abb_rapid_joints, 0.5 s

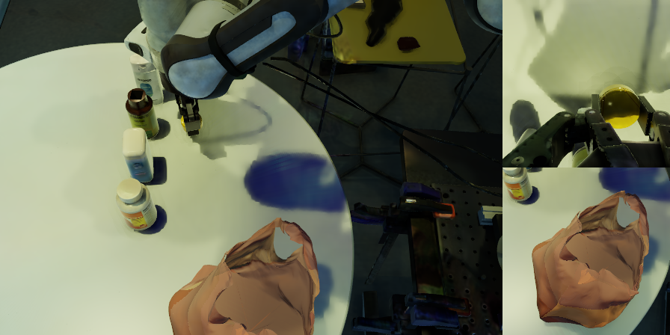R joints -17 36 -2 -99 -1 133 -34, 631 -206 31, -2 1 -100, -31 95 1, 39. Camera 473 395 815, 4 -54 -84, -100 -7 0
MoveAbsJ [-16.6,36.2,-1.8,-99.4,-1.5,133.5,-34.3], vmax, fine, tool0;
g_MoveTo 39.5;

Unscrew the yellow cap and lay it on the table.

MoveAbsJ [-16.8,37.4,-2.0,-100.6,-1.6,136.5,-34.3], vmax, fine, tool0;
g_MoveTo 0.0;
